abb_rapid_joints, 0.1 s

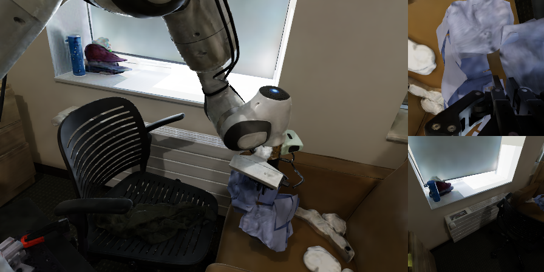R joints -14 44 0 -107 19 163 -37, 658 -178 -23, 24 2 -97, -6 100 1, 13. Camera 14 -416 502, 71 52 -48, 63 -77 8
MoveAbsJ [-14.3,43.5,-0.4,-106.9,19.5,163.3,-37.0], vmax, fine, tool0;
g_MoveTo 12.9;

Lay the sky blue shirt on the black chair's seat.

MoveAbsJ [-11.3,38.9,-3.4,-110.4,18.1,160.5,-34.2], vmax, fine, tool0;
g_MoveTo 0.0;
